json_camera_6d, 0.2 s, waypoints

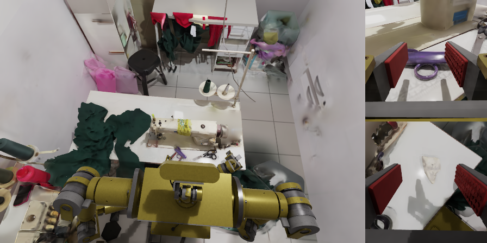R 350 252 1268, 33 8 94, 57 78 -27, 64. L -31 238 1295, 55 -53 65, 81 54 -23, 46. Camera 1326, 1 -42 -91
{"right": {"position": [0.350, 0.252, 1.268], "rotation": [0.751, -0.625, -0.212, 0.571, 0.777, -0.267], "gripper": 0.064}, "left": {"position": [-0.031, 0.238, 1.295], "rotation": [0.226, -0.649, -0.726, 0.807, 0.542, -0.234], "gripper": 0.046}}

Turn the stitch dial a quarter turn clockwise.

{"right": {"position": [0.350, 0.254, 1.268], "rotation": [0.753, -0.625, -0.208, 0.571, 0.777, -0.267], "gripper": 0.066}, "left": {"position": [-0.035, 0.240, 1.282], "rotation": [0.227, -0.652, -0.723, 0.803, 0.546, -0.239], "gripper": 0.048}}
